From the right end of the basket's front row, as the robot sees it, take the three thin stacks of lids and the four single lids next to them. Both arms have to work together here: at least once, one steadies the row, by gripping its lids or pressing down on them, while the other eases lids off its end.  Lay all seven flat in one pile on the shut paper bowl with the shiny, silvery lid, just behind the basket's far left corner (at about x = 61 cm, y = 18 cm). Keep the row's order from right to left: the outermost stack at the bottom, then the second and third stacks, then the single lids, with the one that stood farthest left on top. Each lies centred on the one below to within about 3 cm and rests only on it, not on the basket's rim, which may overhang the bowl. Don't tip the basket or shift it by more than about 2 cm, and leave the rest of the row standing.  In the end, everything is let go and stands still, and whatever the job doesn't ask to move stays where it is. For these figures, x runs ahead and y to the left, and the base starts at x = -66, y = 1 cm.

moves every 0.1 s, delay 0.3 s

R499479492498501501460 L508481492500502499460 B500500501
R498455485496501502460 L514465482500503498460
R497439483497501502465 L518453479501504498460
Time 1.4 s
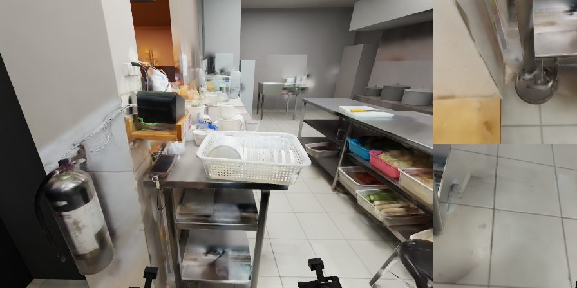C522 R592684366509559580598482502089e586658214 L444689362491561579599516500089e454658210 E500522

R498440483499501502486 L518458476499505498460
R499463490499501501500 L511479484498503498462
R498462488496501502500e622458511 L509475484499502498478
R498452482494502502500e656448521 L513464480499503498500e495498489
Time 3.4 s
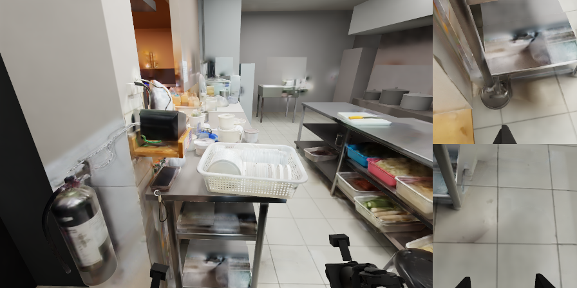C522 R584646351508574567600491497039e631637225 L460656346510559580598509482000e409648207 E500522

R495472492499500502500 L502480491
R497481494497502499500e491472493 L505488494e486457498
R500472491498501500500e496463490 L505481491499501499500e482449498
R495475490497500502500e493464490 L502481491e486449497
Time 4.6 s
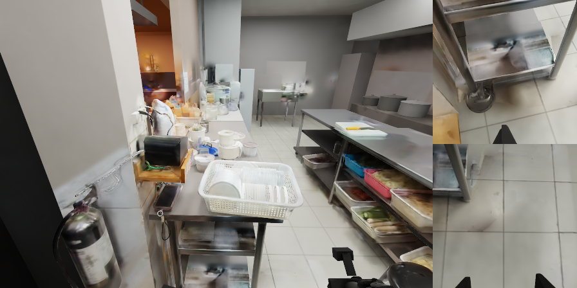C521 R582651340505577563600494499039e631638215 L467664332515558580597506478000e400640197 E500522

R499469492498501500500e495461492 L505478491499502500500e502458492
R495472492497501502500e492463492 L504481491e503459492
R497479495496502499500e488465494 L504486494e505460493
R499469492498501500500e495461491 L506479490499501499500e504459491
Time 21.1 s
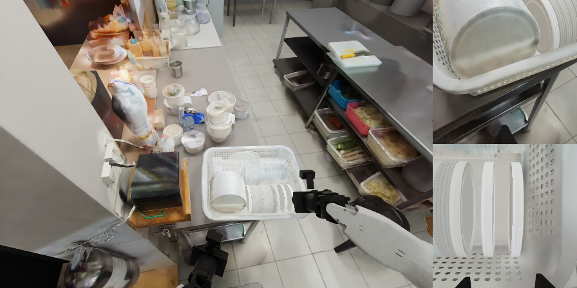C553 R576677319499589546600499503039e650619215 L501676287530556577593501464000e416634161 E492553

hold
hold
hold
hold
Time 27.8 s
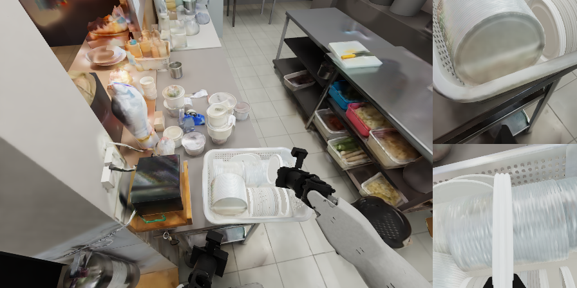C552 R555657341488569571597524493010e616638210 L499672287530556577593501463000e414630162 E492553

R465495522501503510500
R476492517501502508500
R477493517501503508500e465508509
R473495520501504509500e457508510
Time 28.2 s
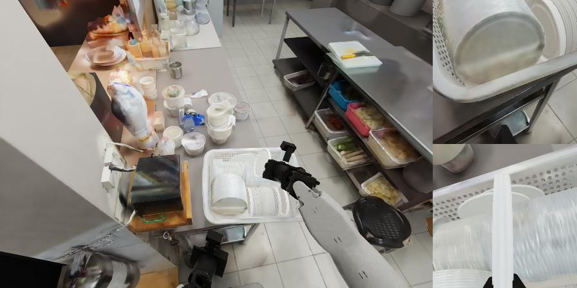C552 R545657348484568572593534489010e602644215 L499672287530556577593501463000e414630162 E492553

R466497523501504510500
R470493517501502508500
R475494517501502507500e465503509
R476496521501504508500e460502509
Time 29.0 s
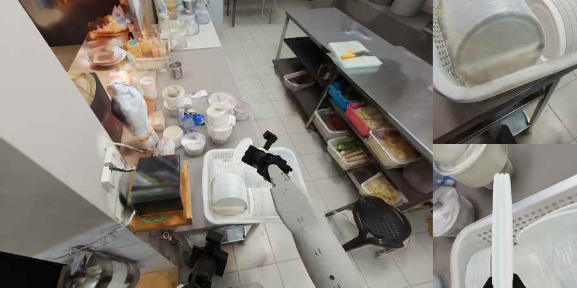C552 R526656362477563574583552482010e576649223 L499672287530556577593501463000e414630162 E492553

R468500523500505510500
R470495514501501508500
R474496516501502507500
R474498520501503508500
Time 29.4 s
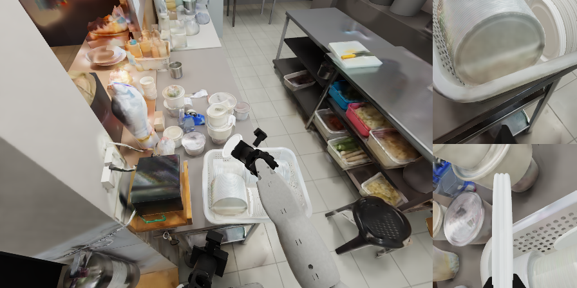C552 R517658369474560576576561479010e565649227 L499672287530556577593501463000e414630162 E492553

R470501524500504509500e486494522
R474496516501502507500e496495518
R475495516502501507500
R478498521502504508500
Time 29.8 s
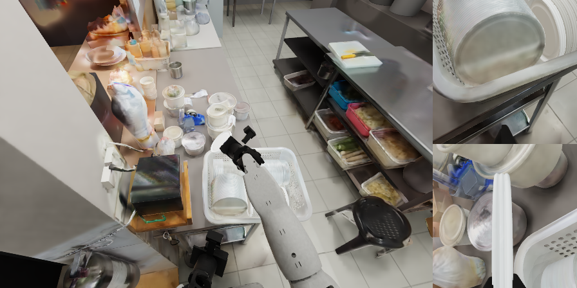C552 R506659375470557577569569476010e557648232 L499672287530556577593501463000e414630162 E492553

R473502524500505509500
R474497515500502507500e498494521
R472497515499502508500e501493523
R478502522499504508500
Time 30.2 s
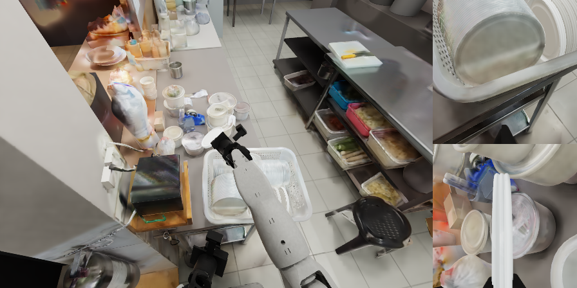C552 R497660382468553579560575474010e553647239 L499672287530556577593501463000e414630162 E492553

R483509529497507509500
R481502515498503507500e495492519
R475502510497503508500e497492520
R483507515495505508500
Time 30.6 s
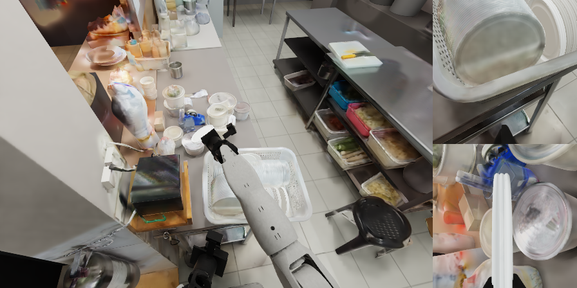C552 R488663389466551579550581469010e549644246 L499672287530556577593501463000e414630162 E492553

R493511521494507507500
R490503512497503505500e499492517
R484500507497501505500e505493516
R489501508497502505500
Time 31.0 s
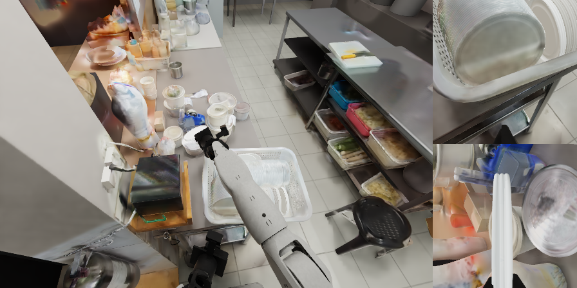C552 R480668394465552578539584461010e545641253 L499672287530556577593501463000e414630162 E492553

R501503513498505504500
R497502509498503504500e504494512
R491501504498501503500e507495513
R493499506499501502500
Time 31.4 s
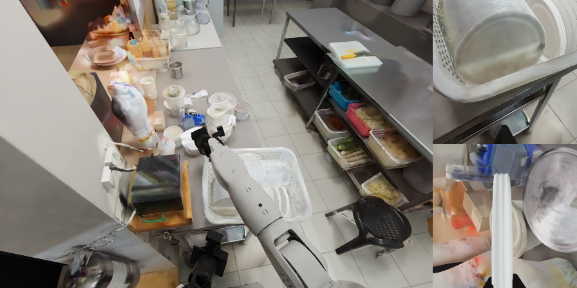C552 R476670397464554576531584456010e544639258 L499672287530556577593501463000e414630162 E492553

R501498510499503502500
R499499508498503503500e504494512
R495499504499501502500e507495511
R496496504
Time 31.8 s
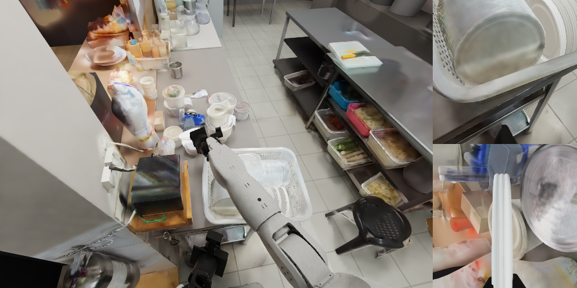C552 R473672399464555575527584452010e544637262 L499672287530556577593501463000e414630162 E492553

R503495505
R504496504
R502497502
R501497502
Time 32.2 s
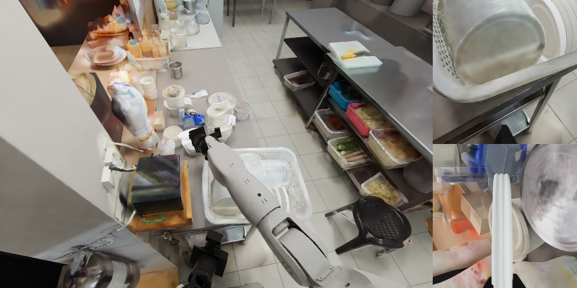C552 R471673399463556574524583450010e545636265 L499672287530556577593501463000e414630162 E492553

R501496502
R501497501
R500497501
R500498501
R500498501
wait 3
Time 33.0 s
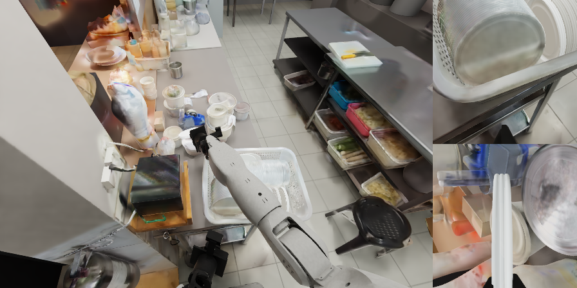C552 R472673400463555575524583450010e546636265 L499672287530556577593501463000e414630162 E492553

R499509507500500500508
R499519515
R499524517
R497521515
R493518509e497487517
R493516505e498489515
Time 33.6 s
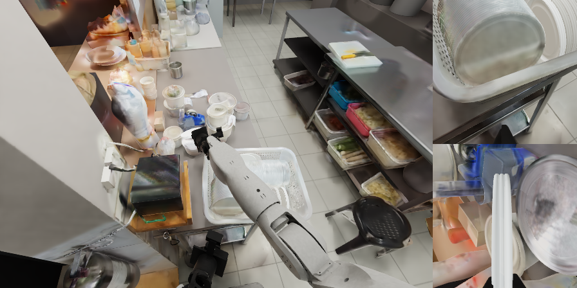C552 R474679404465555576524583451011e545634268 L499672287530556577593501463000e414630162 E492553

R499513502
R504511500
R503512496
R502513495
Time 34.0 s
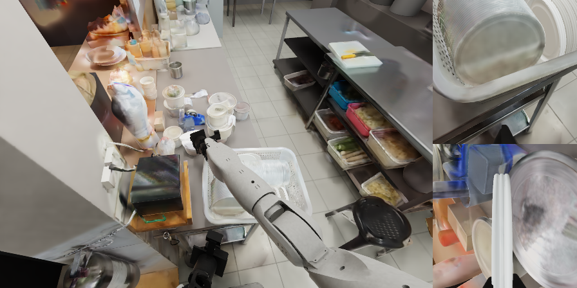C552 R471686407463555575524584451011e542630274 L499672287530556577593501463000e414630162 E492553

R501511495
R501511495e507498504
R503506492498501499514e513503500
R508503489497500499509
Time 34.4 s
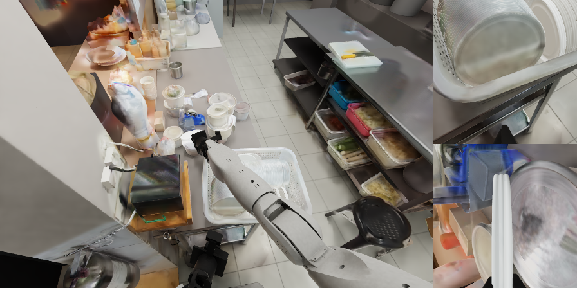C552 R472688408463553576523585453011e543630274 L499672287530556577593501463000e414630162 E492553

R514496483
R514489475
R512485475
R512486477
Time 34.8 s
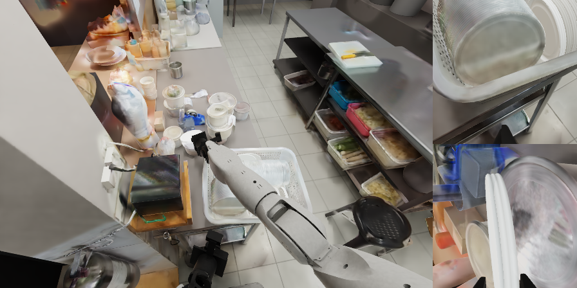C552 R473688405463554576524584451021e546631274 L499672287530556577593501463000e414630162 E492553

R509479482
R507472485
R505468487
R505468487
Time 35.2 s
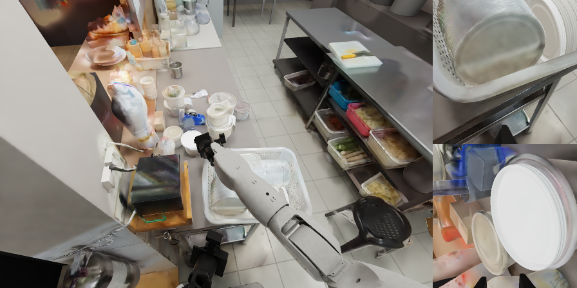C552 R477681398463555575523584450020e555637266 L499672287530556577593501463000e414630162 E492553

R504482491
R503498495
R502506496
R502506496
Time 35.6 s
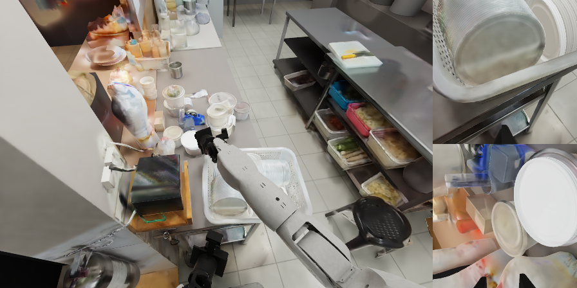C552 R478667394463554576523584451020e560639263 L499672287530556577593501463000e414630162 E492553

R501504497
R501503497
R501502498
R500502498
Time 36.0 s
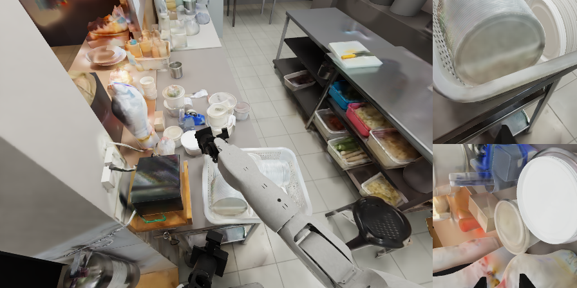C552 R479667393463554575523584451020e561639263 L499672287530556577593501463000e414630162 E492553

hold
hold
hold
hold
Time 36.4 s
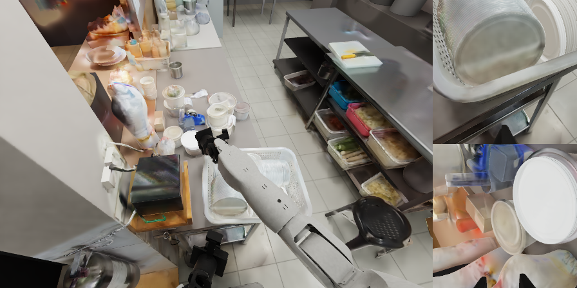C552 R479668393463555575523584450020e561640263 L499672287530556577593501463000e414630162 E492553

R506490497505497494504
R513481495510493489500
R521477494512491486500
R527478494512492485500
R530485488508493486500
R531492480505494487500
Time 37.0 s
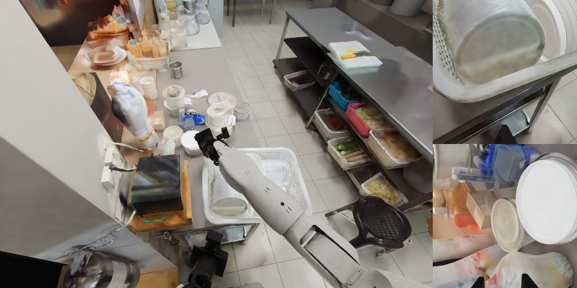C552 R481664390464552577535584459023e567640262 L499672287530556577593501463000e414630162 E492553

R527498480503495489500
R527503478501495491500e530501485
R528504477500496491500e529500483
R529505474499496491500
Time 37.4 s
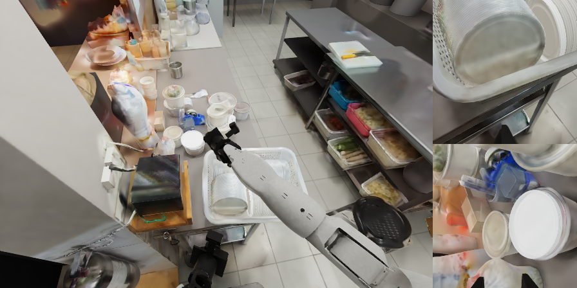C552 R492658385466550580553580472023e582640261 L499672287530556577593501463000e414630162 E492553

R520504482499497494500
R522503484500497493500
R525503479500497492500
R527502474500496491500
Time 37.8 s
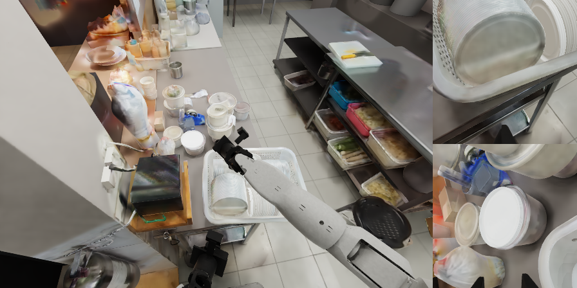C552 R501661376468555577564573475023e594640256 L499672287530556577593501463000e414630162 E492553

R523505482499497493500
R522505482499497493500e520496487
R524503479499497492500e522495484
R526503474499496492500
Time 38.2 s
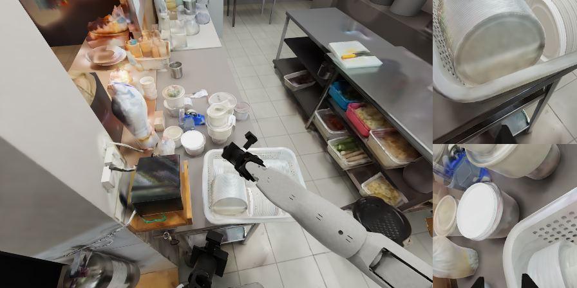C552 R511662368471558576573565478023e604638251 L499672287530556577593501463000e414630162 E492553

R520504481499497494500
R523504483500498493500
R525503479500497491500
R526504473499495491500
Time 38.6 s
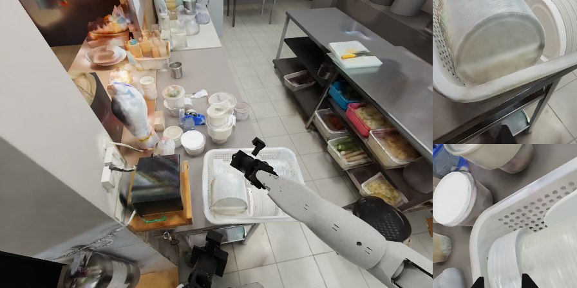C552 R519663360473562574580557481023e613636246 L499672287530556577593501463000e414630162 E492553

R522505481499497493500
R523504483499498493500e518491485
R524503479499497492500e519490483
R526504473499496491500
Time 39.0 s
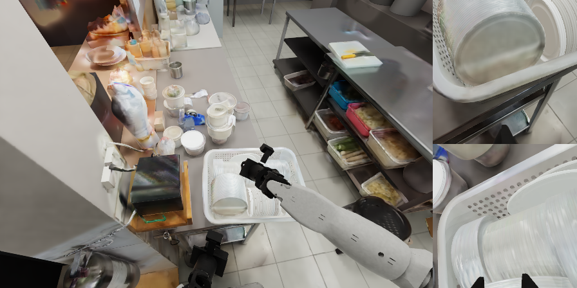C552 R528665352477565572586548484023e623632242 L499672287530556577593501463000e414630162 E492553

R521505480499497493500
R522504482499497493500
R524503479499496492500
R527503474499496491500e523483481
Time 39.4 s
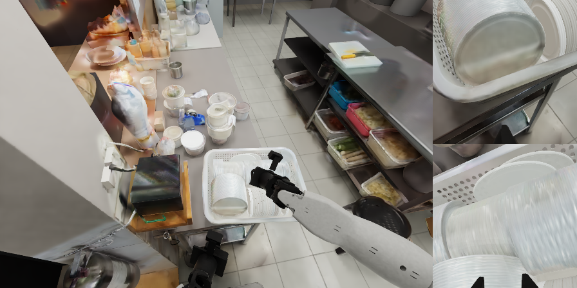C552 R537667344481568571591539487023e631628236 L499672287530556577593501463000e414630162 E492553

R523505481499497492500e515488483
R521505480499497493500
R521504477499496493500
R528502475499496491500
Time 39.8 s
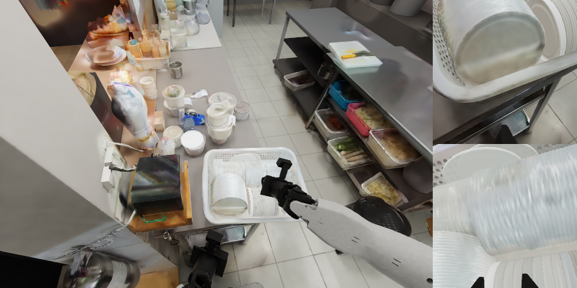C552 R547669336486570570596528491023e640621232 L499672287530556577593501463000e414630162 E492553

R523504481499497493500e515485486
R522504482499497493500e513486484
R522505477499497492500
R524507471498496491500
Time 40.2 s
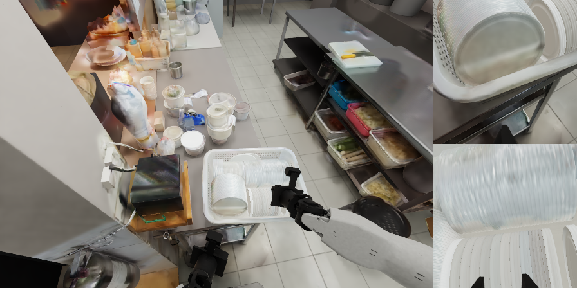C552 R556670328490572568598518495023e647615227 L499672287530556577593501463000e414630162 E492553

R521505481498497493500
R518513489496498494500
R515520494495498495500e499500490
R514521496495498495500e496504489
